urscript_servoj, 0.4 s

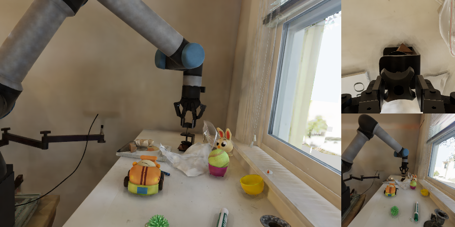R joints -170 -61 89 -119 -90 -47, 622 248 117, 1 0 -100, 84 -54 1, 32. Camera 327 -557 267, 26 96 -13, 97 -25 9
servoj([-2.9629, -1.0589, 1.5529, -2.0740, -1.5734, -0.8191])
rq_move(158)

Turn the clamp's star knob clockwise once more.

servoj([-2.9618, -1.0568, 1.5583, -2.0730, -1.5718, 0.1649])
rq_move(254)
